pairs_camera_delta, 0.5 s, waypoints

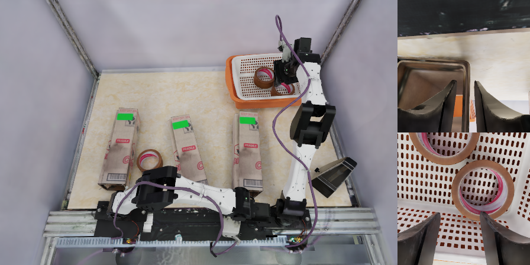R 366 -223 1068, -8 -7 99, 98 -18 7, 49. L 133 232 924, 6 15 99, -99 -9 7, 21. Camera 961, -3 -49 -87

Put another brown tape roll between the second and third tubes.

R: position x=-6 y=+11 z=+60 rotation rx=-0.1 ry=-0.1 rz=+0.1 grip=-9 | L: position x=-8 y=+14 z=-39 rotation rx=+1.4 ry=-0.3 rz=-1.0 grip=+2
